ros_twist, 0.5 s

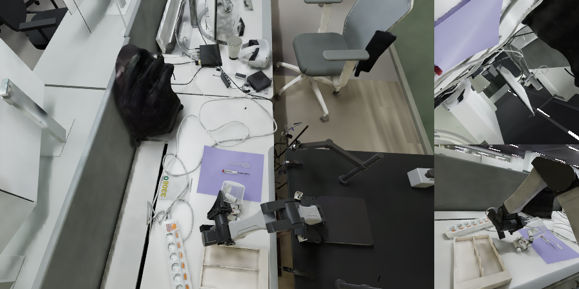R 407 -73 131, 29 -94 -18, 75 11 65, 6. Camera 415 208 1155, 2 -45 -89, -100 -6 0

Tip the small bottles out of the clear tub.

twist: {linear: {x: 0.003, y: -0.058, z: 0.006}, angular: {x: -0.06, y: 0.01, z: 0.02}}
gripper: {position: 0.000}
